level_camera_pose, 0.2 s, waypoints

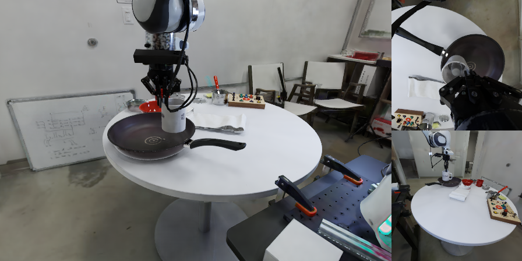R -106 238 655, -3 100 -2, -100 -3 -1, 6. Camera 402, 1 45 89, 100 -2 0
R473559414497600498400497499006

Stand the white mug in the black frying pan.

R470568415500600500400500503000
